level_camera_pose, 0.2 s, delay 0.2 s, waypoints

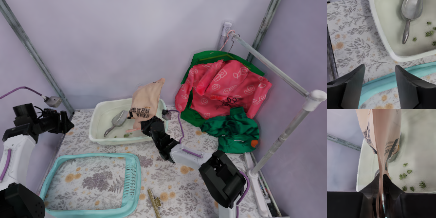R -108 667 512, -39 17 90, 62 77 12, 5. L -470 617 468, 18 56 81, 98 -1 -20, 48. Camera 873, 0 74 67, 100 1 0
R473667378461517590562577512005 L383654367518556581598499480048

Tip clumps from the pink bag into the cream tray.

R473667377462517591563577511000 L383654367517557580598500479049
